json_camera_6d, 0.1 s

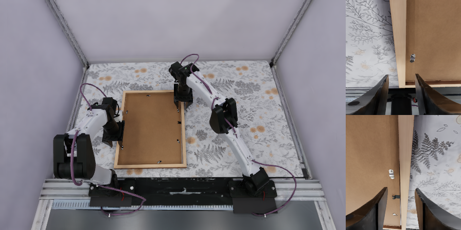R 48 -50 1068, -5 42 91, 100 1 5, 41. L -266 136 970, 2 50 87, 100 -2 -1, 39. Camera 959, -2 -49 -87
{"right": {"position": [0.048, -0.050, 1.068], "rotation": [-0.013, -0.909, 0.416, 0.999, 0.008, 0.049], "gripper": 0.041}, "left": {"position": [-0.266, 0.136, 0.970], "rotation": [-0.008, -0.869, 0.495, 1.000, -0.017, -0.013], "gripper": 0.039}}

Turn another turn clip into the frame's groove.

{"right": {"position": [0.049, -0.048, 1.068], "rotation": [-0.013, -0.909, 0.417, 0.999, 0.007, 0.045], "gripper": 0.040}, "left": {"position": [-0.266, 0.136, 0.970], "rotation": [-0.008, -0.869, 0.496, 1.000, -0.017, -0.014], "gripper": 0.038}}
